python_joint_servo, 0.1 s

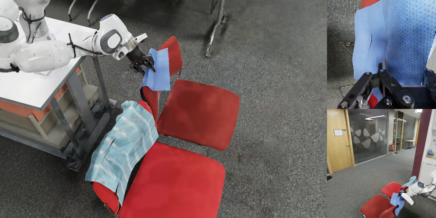R joints 104 -87 -113 -138 -140 121 157, 545 82 742, 56 2 -83, 81 19 55, 52. Camera 938 -782 1705, -21 56 -80, 94 35 0
arm.servo_j([1.808, -1.515, -1.979, -2.400, -2.446, 2.109, 2.740])
arm.gripper.move(0.052)

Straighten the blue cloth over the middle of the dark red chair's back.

arm.servo_j([1.814, -1.501, -1.934, -2.400, -2.344, 2.101, 2.683])
arm.gripper.move(0.011)
